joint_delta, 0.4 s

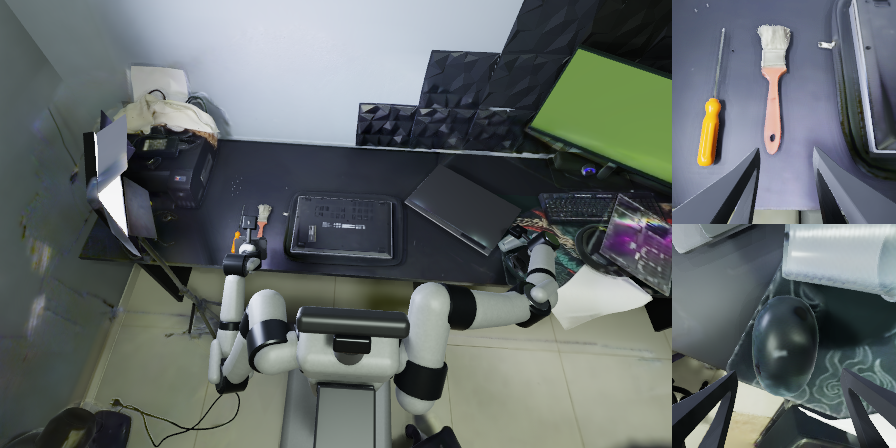R joints -34 62 -30 -56 3 28 -59, 404 -606 65, 10 -4 -99, 53 -84 9, 81. L joints 27 30 28 -145 39 71 3, 406 314 97, 70 0 -72, 1 -100 0, 40. Camera -170 23 1191, 52 2 -85, 6 -100 1

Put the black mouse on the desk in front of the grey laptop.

R508465522532485511513501 L500500500500500500500501
